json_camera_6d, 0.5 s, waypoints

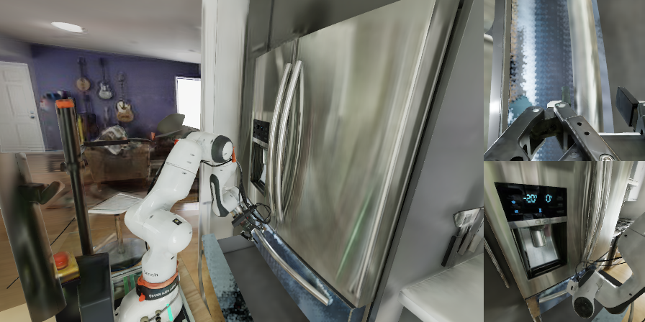R 102 429 1135, 64 76 -13, -77 63 -8, 50. Camera 600, 7 -96 -26
{"arm": {"position": [0.102, 0.429, 1.135], "rotation": [-0.023, -0.147, -0.989, -0.769, 0.635, -0.076], "gripper": 0.050}}

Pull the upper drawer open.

{"arm": {"position": [0.108, 0.431, 1.148], "rotation": [-0.024, -0.144, -0.989, -0.766, 0.639, -0.075], "gripper": 0.050}}
